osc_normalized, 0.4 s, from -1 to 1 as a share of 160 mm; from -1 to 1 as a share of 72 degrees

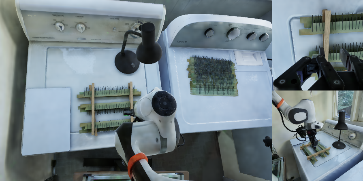R 378 63 117, 4 1 -100, -6 100 0, 35. Camera 278 222 875, 26 -20 -95, 2 -98 21

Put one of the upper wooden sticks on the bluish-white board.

[0.212, 0.008, -0.265, 0.000, 0.000, 0.000, 0.19]
